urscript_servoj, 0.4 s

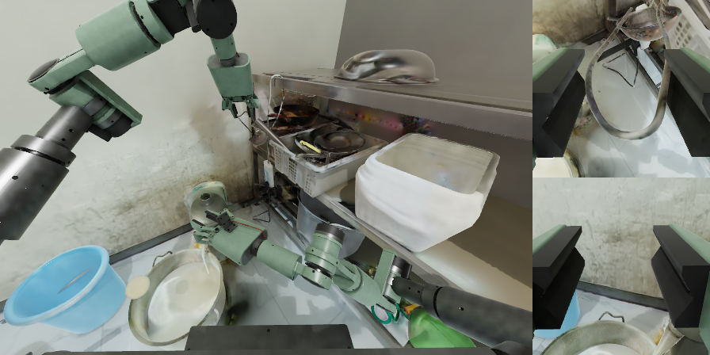R joints 138 -102 -129 -113 6 66 29, 435 183 742, 56 81 -16, 82 -57 -7, 35. L joints -30 82 -18 -68 -75 100 -76, 703 76 962, 63 -3 -78, 0 -100 4, 38. Torso joints 223. Base. Camera 102 -3 1123, 81 0 -58, -1 -100 -2
servoj([2.4008, -1.7833, -2.2564, -1.9671, 0.1107, 1.1503, 0.5008]) # right
rq_move(135) # right
servoj([-0.5246, 1.4308, -0.3162, -1.1890, -1.3015, 1.7480, -1.3244]) # left
rq_move(125) # left
set_torso([0.223])
set_base([0.000, 0.000, 0.0000])

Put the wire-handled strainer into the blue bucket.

rq_move(128) # right
servoj([-0.3512, 1.2501, -0.1295, -1.0051, -1.4369, 1.7312, -1.4847]) # left
rq_move(255) # left
set_base([0.000, 0.000, 0.0032])
